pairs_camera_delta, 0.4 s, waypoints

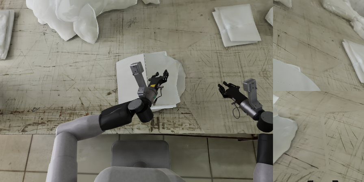R 447 -31 888, -37 -61 71, 91 -41 12, 23. L 121 -86 839, 41 -62 67, 80 -11 -59, 41. Camera 974, -2 -32 -95

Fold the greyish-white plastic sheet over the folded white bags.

R: position x=+0 y=+0 z=+0 rotation rx=+0.1 ry=+0.1 rz=+0.0 grip=+1 | L: position x=-89 y=+6 z=-26 rotation rx=+0.7 ry=+10.0 rz=-3.8 grip=+1
